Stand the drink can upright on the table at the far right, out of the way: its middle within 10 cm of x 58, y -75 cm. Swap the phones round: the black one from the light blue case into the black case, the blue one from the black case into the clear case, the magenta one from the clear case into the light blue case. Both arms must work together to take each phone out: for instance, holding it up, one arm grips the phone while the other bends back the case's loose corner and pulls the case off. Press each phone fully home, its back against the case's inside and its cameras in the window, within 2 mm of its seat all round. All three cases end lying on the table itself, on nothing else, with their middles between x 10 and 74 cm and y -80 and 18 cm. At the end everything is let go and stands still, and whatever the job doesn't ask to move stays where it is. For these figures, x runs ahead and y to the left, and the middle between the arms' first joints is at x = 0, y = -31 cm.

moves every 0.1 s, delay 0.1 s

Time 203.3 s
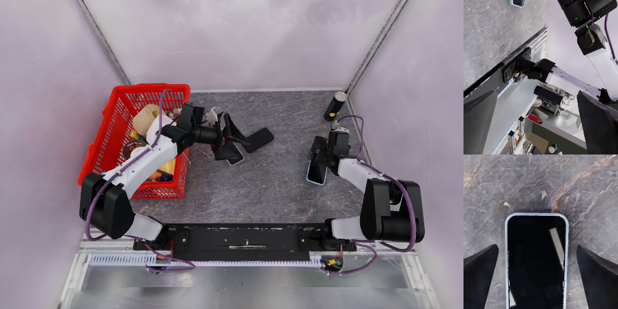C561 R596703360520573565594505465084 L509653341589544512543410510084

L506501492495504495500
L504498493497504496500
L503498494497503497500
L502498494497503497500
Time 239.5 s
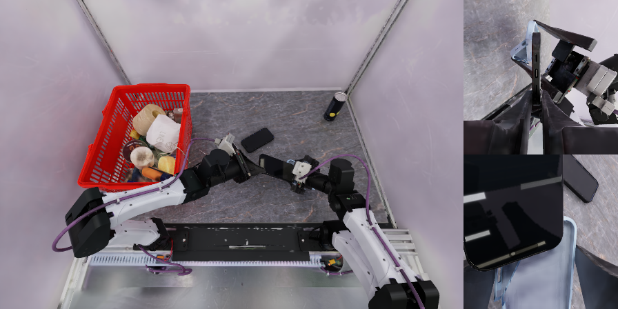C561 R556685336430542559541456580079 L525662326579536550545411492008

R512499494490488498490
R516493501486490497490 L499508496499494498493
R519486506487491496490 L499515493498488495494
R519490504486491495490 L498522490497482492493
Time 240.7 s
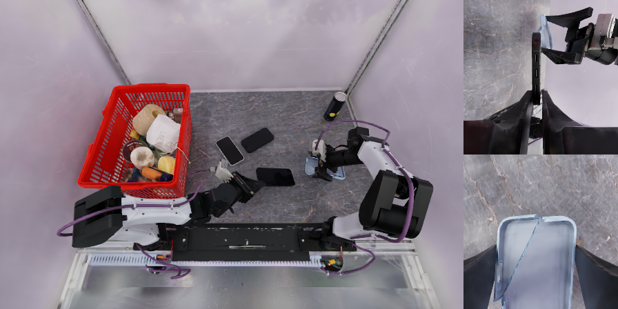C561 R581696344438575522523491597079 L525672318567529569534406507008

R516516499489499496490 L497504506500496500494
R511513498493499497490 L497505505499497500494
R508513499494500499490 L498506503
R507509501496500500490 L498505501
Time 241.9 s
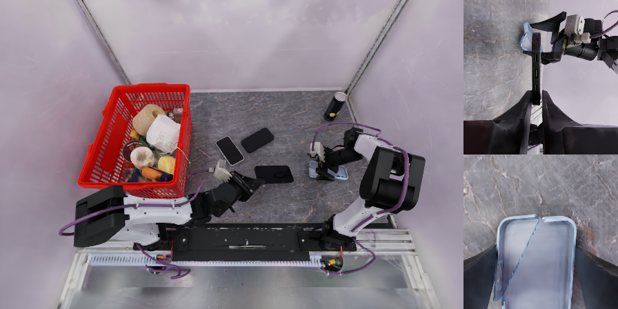C561 R587708346445582512520499598079 L524672320564528572532406509008

R498504494497501503490
R498502494497501503490
R498502494497501503490
R498501493496501503490
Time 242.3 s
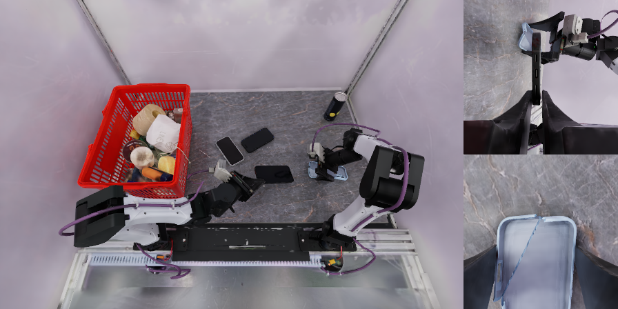C561 R587709346445582512520499598079 L524672320564528572532406509008

R497501493496501503490
R497500494497501503490
R497499495498501503490
R497499496498500502490
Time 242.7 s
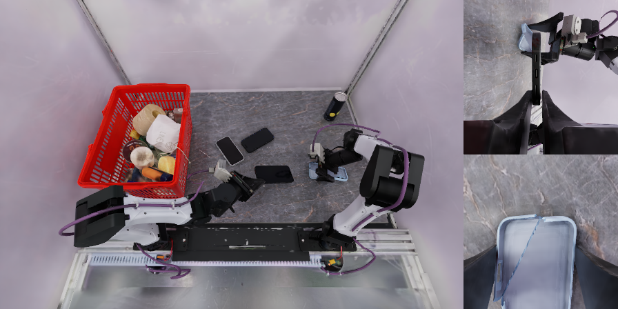C561 R588710345444582511521501598079 L524672320564528572532406509008

R497499498
R496499499
R496499499
R497499499
R497499499
R497499500
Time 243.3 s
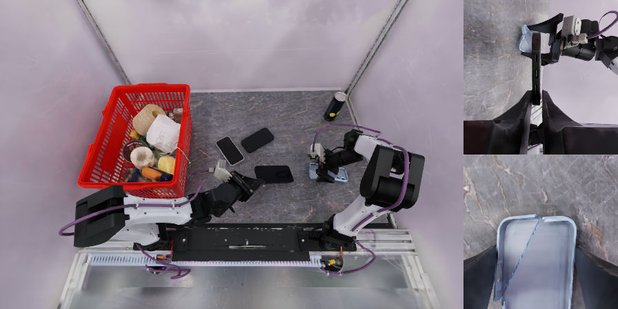C561 R588710345444582510521502598079 L524672320564528572532406509008

R497499500
R498499501
R498499501
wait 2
R499499501500501501514
R500499501500501501506
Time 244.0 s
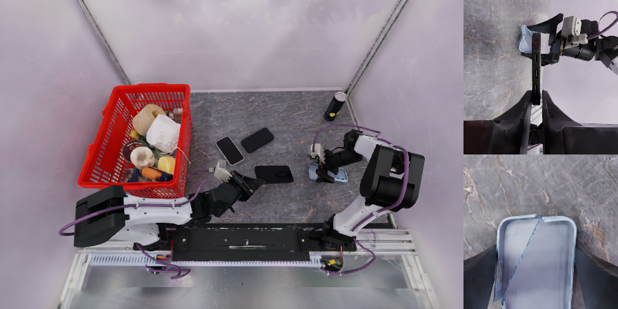C561 R587710344443582510520502598079 L524672320564528572532406509008

R500499501500501500505
R503500503
R504499504502500498500
R505500504503500497500
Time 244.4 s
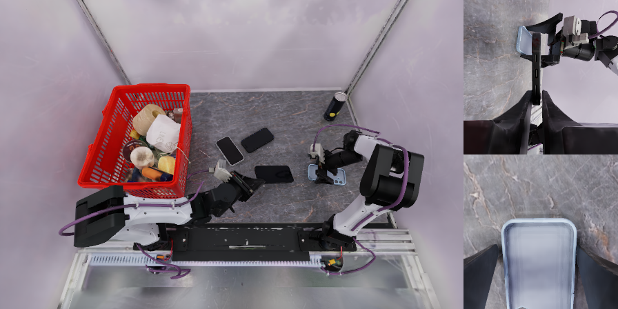C561 R586710343441580509521505598083 L524672320564528572532406509008

R504500505503500497500
R503500504503499498500
R504494505505500497500
R504487504507500496500
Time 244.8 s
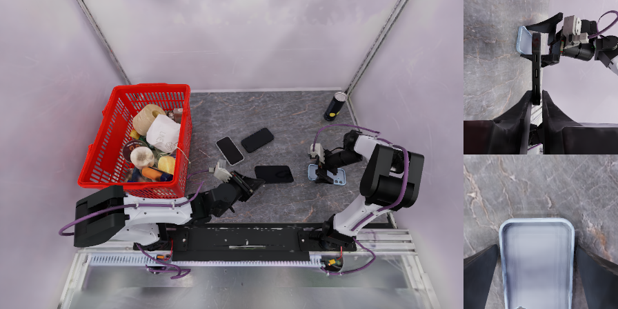C561 R586710344441580510522504598083 L524672320564528572532406509008

R503482505509499496500
R502478504510499495500
R501473501512500495500
R500468498514500494500
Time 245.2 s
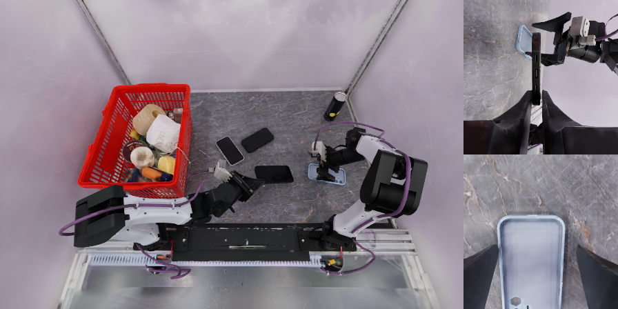C561 R587704346444581517522495598083 L524672320564528572532406509008

R492459492512498496500
R483453489509496499500
R471449484503493503500
R463444481500491506500
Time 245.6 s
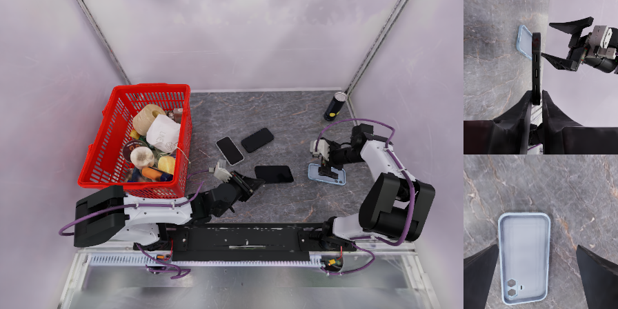C561 R585692346447580527518480596083 L524672320564528572532406509008

R455441480499490509500
R449442476498489510500
R443449471496488512500
R440455469495487513500
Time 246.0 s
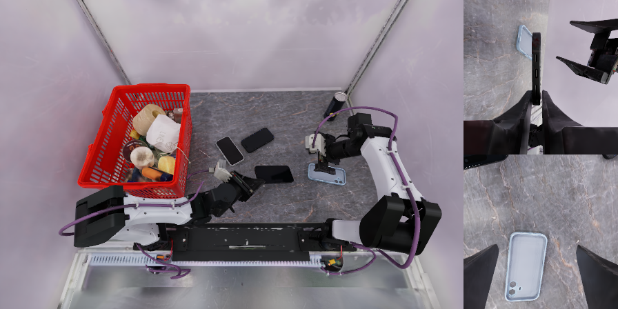C561 R572675342440577522507478597083 L524672320564528572532406509008

R444468470495488512500
R448477474496489512500
R455485478497491511500
R468489486498494509500
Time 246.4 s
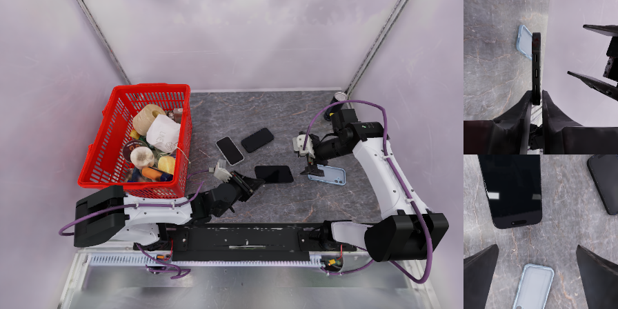C561 R555666334431572509494482598083 L524672320564528572532406509008

R473495490499496508500
R477500493500496507500
R477504493500496506500
R479504494501496506500
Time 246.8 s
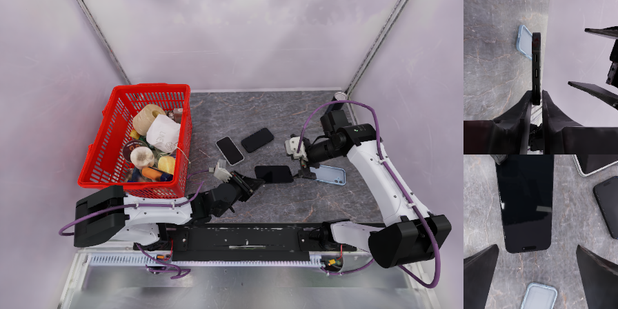C561 R547665330427568504489483598083 L524672320564528572532406509008

R482504496501497505500
R485502498501498505500
R486502498501498505500
R487502498501498505500
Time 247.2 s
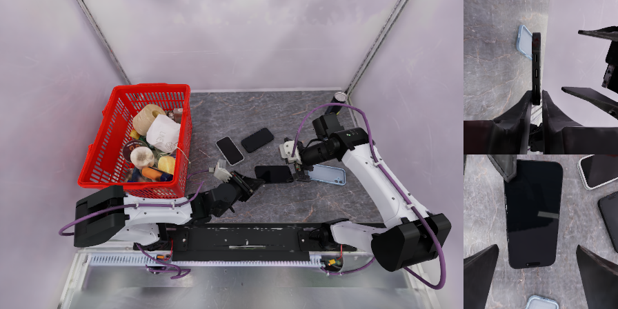C561 R542666329425567501486483598083 L524672320564528572532406509008

R488502497501498505500
R488502497502497505500
R490500498502498504500
R493500499502498504500
